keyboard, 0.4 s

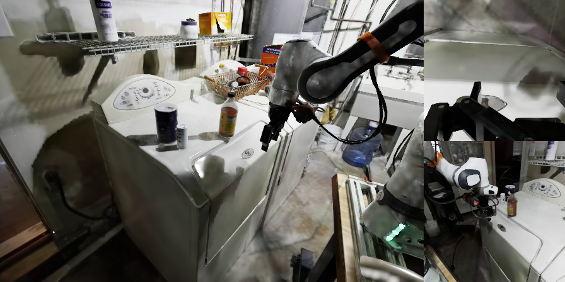R 227 389 616, -2 100 2, -60 1 -80, 83. Camera 435, 3 53 85, 100 -5 0

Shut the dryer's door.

-
